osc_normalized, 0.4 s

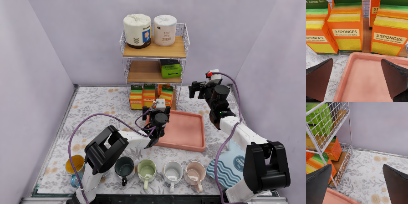R 510 -224 262, 98 21 -5, 21 -98 0, 90. L 462 6 115, 99 9 -12, 8 -99 -8, 90. Camera -97 12 862, 64 0 -77, 0 -100 0

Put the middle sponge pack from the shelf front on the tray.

[0.004, 0.000, 0.013, 0.001, -0.007, -0.004, -1.00, 0.111, 0.023, -0.032, -0.007, -0.037, 0.040, -1.00]
